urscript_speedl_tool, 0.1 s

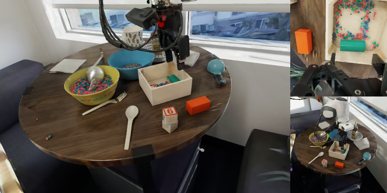R 66 272 504, 12 99 -5, -37 9 93, 70. Camera 362, -6 61 79, 100 10 0

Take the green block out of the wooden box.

speedl(in_tool([0.008, 0.009, 0.044, 0.00, 0.00, 0.00]), a=5)
rq_move(53)
